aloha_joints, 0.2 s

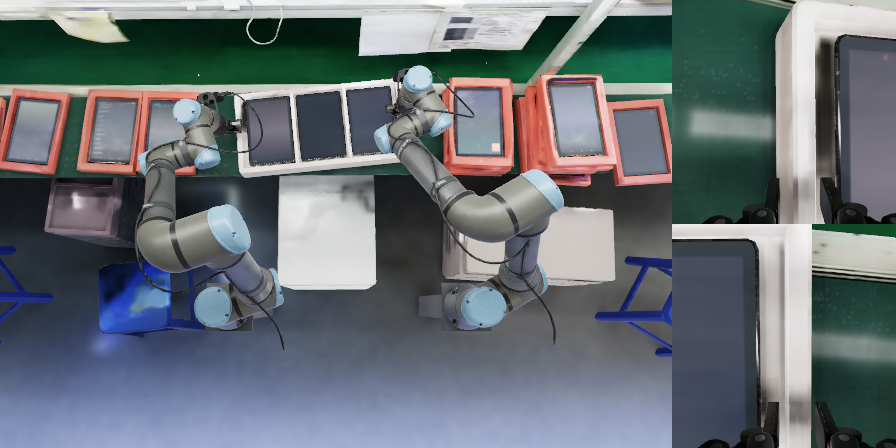R joints -61 -120 -90 -57 89 23, 651 -192 87, 9 1 -100, 10 -99 0, 26. L joints -71 -107 -111 -47 75 11, 596 386 86, 19 -23 -95, 10 -96 25, 30. Camera 10 14 1652, 16 1 -99, 0 -100 -2
[-1.241, -1.870, -1.932, -0.815, 1.301, 0.189, 0.34, -1.059, -2.088, -1.565, -0.996, 1.560, 0.409, 0.30]

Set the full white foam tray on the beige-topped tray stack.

[-1.244, -1.874, -1.936, -0.809, 1.301, 0.186, 0.33, -1.060, -2.089, -1.567, -0.992, 1.560, 0.408, 0.30]
